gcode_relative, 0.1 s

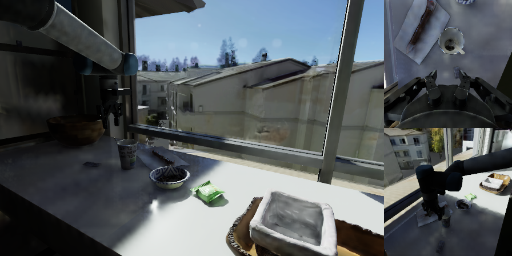R 622 307 182, -1 -1 -100, -99 -16 1, 60. Camera 14 -456 380, 85 49 -22, 50 -86 2

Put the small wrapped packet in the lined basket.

G91 G1 X-8.1 Y7.1 Z-21.0 A0.0 B0.0 C0.4 S59.9
